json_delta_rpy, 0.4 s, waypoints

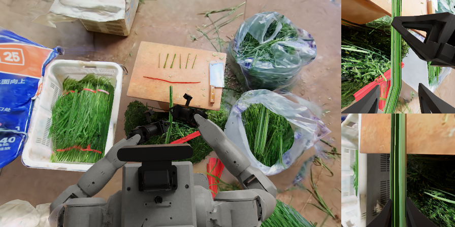R 513 -59 72, 47 61 -64, -7 -70 -71, 16. L 419 -20 99, 43 -66 -62, -7 -71 71, 47. Camera 40 -33 1367, 33 -1 -94, -5 -100 0

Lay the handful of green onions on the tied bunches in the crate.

{"right": {"position": {"x": 1.3, "y": -0.4, "z": 0.4}, "rotation": {"roll": -0.2, "pitch": -0.1, "yaw": -0.3}, "grip": 0.12}, "left": {"position": {"x": 16.0, "y": -14.3, "z": -18.5}, "rotation": {"roll": -0.4, "pitch": 0.0, "yaw": 0.1}, "grip": 0.47}}
